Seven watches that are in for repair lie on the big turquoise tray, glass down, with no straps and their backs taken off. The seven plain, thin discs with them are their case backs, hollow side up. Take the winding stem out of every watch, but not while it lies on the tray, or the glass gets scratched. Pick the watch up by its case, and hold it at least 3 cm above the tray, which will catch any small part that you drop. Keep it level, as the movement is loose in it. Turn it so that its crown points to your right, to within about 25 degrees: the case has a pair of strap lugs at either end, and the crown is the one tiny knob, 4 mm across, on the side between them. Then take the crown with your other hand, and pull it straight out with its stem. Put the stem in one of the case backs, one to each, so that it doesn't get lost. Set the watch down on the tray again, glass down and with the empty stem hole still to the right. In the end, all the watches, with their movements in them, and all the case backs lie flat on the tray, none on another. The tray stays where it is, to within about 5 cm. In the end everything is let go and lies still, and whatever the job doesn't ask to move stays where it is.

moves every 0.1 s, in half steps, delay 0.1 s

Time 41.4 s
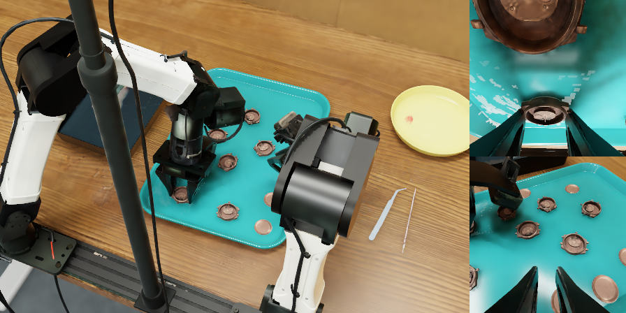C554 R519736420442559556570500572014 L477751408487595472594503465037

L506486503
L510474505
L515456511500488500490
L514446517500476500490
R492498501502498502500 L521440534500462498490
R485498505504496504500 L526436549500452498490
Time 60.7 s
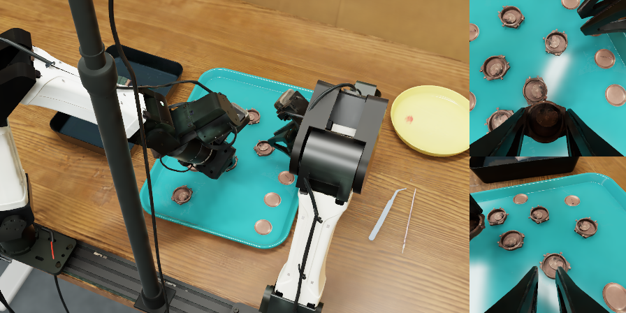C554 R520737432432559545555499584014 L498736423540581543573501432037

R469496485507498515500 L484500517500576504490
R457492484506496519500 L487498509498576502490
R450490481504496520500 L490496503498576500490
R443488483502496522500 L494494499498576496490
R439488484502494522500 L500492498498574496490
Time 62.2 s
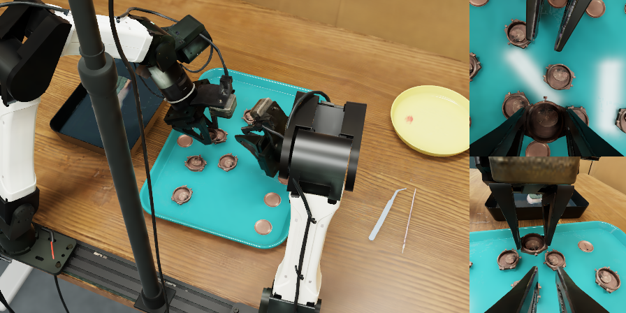C554 R503733433423531555555490583014 L490739435549585481469496405037

R469522489485494515500 L509482491500534484490
R467520493489492513500 L509484493497530486490
R467522493487494511500 L507486493497522488490
R467524493485494509500 L507486493495514487490
R473524491485494507500 L505486492495508487490
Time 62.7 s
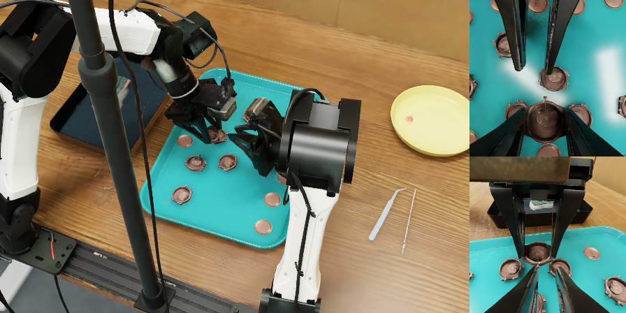C554 R500733433421527554555494583014 L491738435547584474453499412037

R481524492487496505500 L505486494493506489490
R487524493489496505500 L503488492493504491490
R487524493489496505500 L505488492493504491490
R487524493490496503500 L505490492495502491490
R487522493490496503500 L505492494497502494490
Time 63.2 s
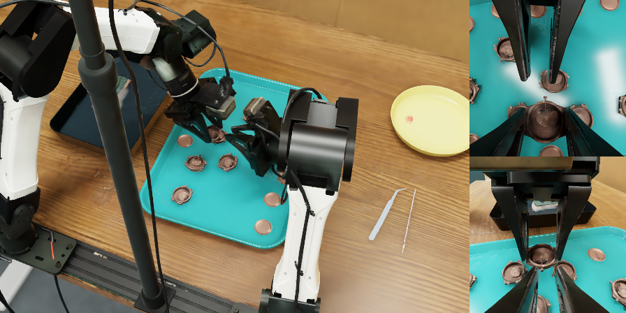C554 R498733433420527553554496584014 L491737435549583472451500413037

R488516495494496503500 L500494496
R492510497 L498496498
R496504498
R496496500
R498496500
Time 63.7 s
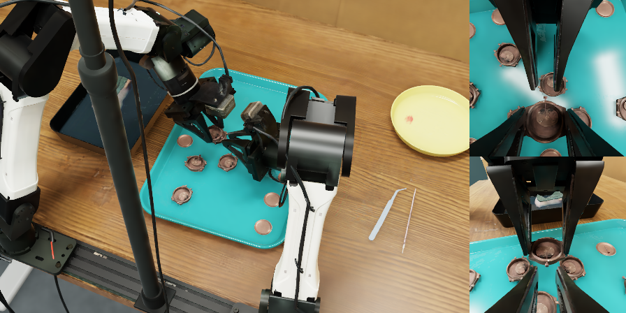C554 R497736432419529551553501584014 L492736434551581470450499413037

R498496502
hold
hold
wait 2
R500502502
R500502504
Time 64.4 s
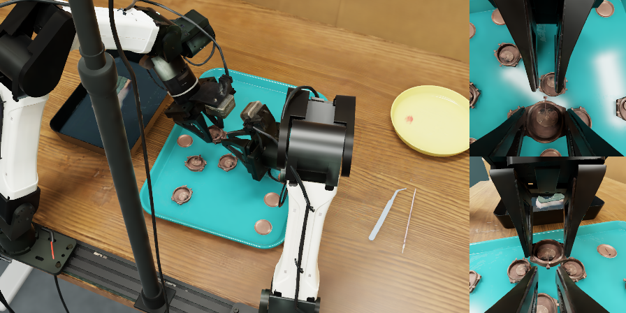C554 R497736432418528551553500585014 L492736434551581470450499413037

R495504506
R491502507
R493500507
R499500508
R503500508
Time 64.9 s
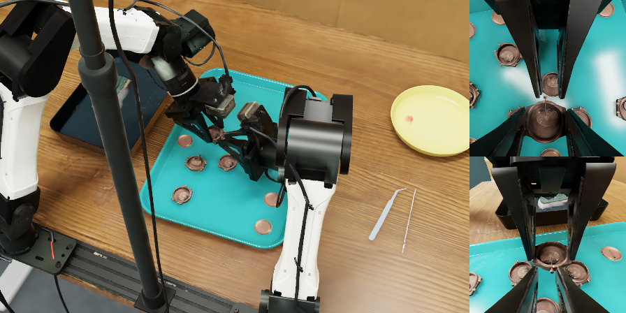C554 R495736432418527550552501586014 L492736434551581470450499413037

R503500508
R503500508
R505500509
R503500508
R503500508
R503500508
R503500506
hold
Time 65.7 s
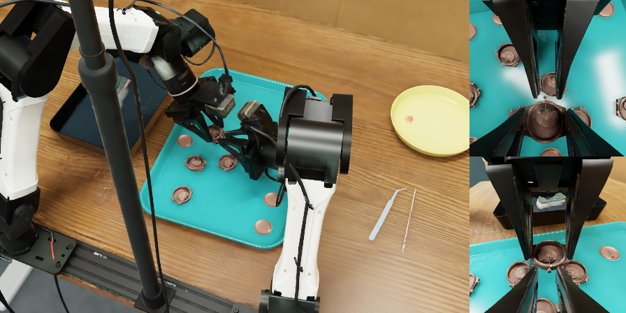C554 R495736433418528550553501585014 L492736434551581471450500413037

hold
hold
hold
R500500500500500500486
R500500500500500500486
hold
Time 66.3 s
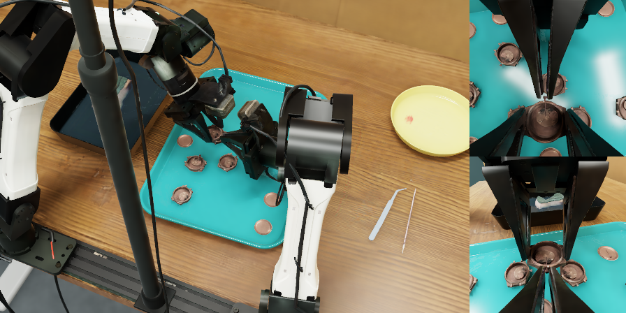C554 R495736433418528551553500585002 L491736434551581470450500413037

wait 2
R504500496
R509500495
R517500490
R526498482
R534496477
R542494476 L504496502
R544488480505504490498 L504496500
